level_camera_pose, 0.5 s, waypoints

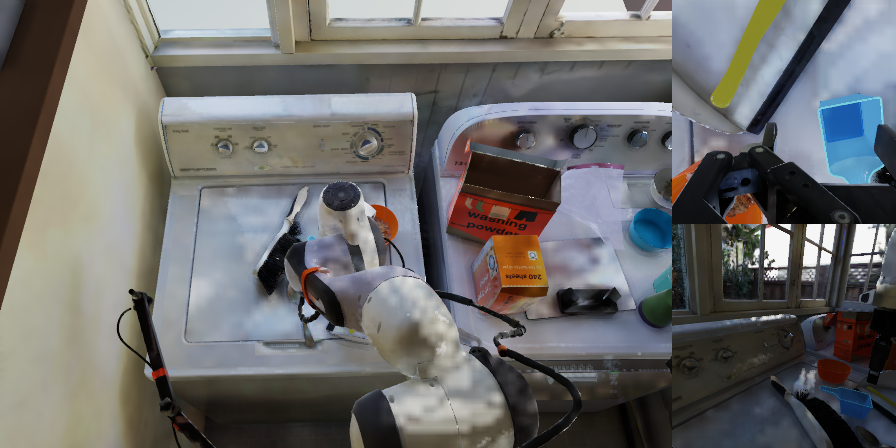R 6 1131 493, 0 100 4, -99 0 -11, 70. Camera 1239, 0 88 47, 100 0 0
R502783373500600504401500489070

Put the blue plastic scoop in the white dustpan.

R491783381499600501407500464083
